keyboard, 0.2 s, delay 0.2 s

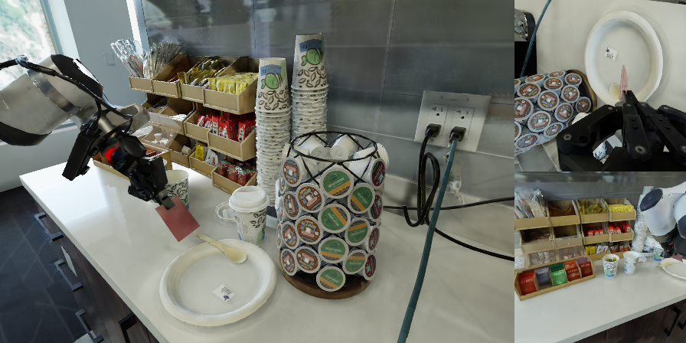R -196 310 521, 61 70 -36, -63 71 32, 2. Camera 453, -2 42 91, 100 4 0

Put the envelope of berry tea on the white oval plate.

> d8 f18 s5 e2 l1 x2
